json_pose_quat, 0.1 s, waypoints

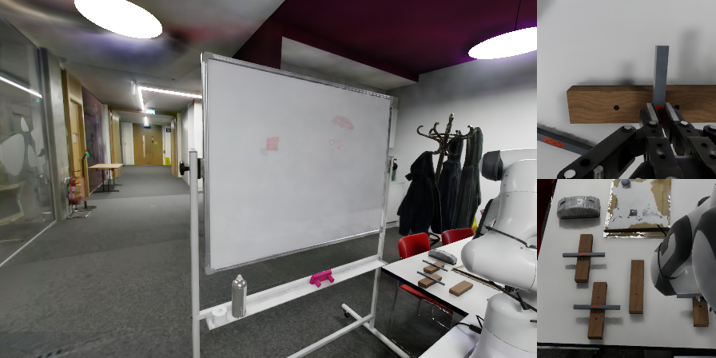R 461 87 45, -1 0 -100, -100 2 1, 11. Camera -859 -121 665, 49 86 -13, 87 -49 4
{"arm": {"position": [0.461, 0.087, 0.045], "rotation": [0.003, 0.699, -0.715, -0.002], "gripper": 0.011}}

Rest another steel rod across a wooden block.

{"arm": {"position": [0.470, 0.087, 0.037], "rotation": [0.001, 0.699, -0.715, -0.002], "gripper": 0.000}}
